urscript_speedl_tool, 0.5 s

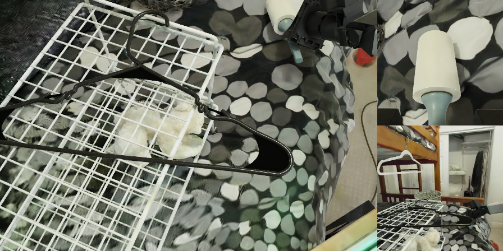R 248 684 554, -24 67 70, 91 41 -8, 20. Camera 1074, 0 91 42, 100 0 0

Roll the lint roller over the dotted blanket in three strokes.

speedl(in_tool([0.036, 0.132, -0.040, 0.00, -0.01, 0.00]), a=5)
rq_move(255)
